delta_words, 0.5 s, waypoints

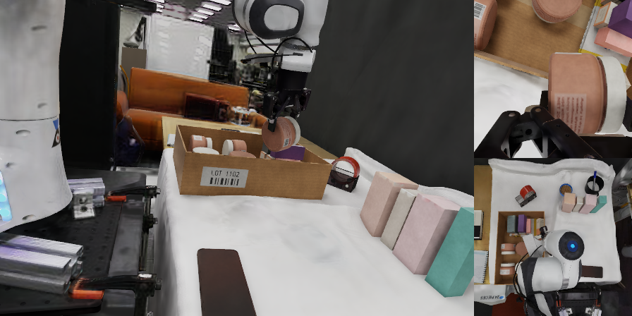R 147 125 736, 9 96 28, 80 -24 55, 70. Camera 347, 6 31 95, 98 -19 0

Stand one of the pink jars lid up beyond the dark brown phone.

R right 83 down 27 near 48 tipaway 19 ccw 24 tipright 11 close 41
